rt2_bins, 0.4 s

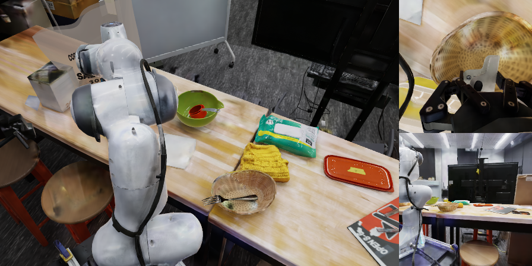R 296 572 68, -3 -2 -100, -77 64 1, 67. Camera -107 -268 828, 49 49 -72, 72 -69 2

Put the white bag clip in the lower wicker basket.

0 119 128 108 127 128 134 177
